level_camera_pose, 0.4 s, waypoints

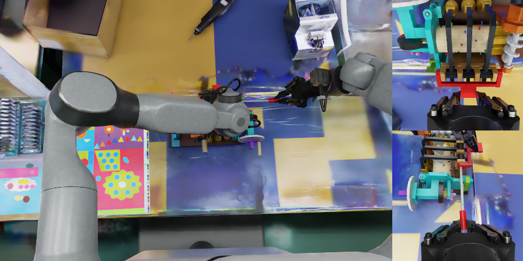R 256 1021 380, -48 87 9, -3 -11 99, 12. L 67 1008 410, -2 83 55, -100 0 -5, 30. Camera 1135, 0 96 26, 100 0 0
R564755345452587509497489599012 L517752352498583555400500495030

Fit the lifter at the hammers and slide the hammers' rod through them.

R559754345450586509497488599000 L517752353497583555400500495000
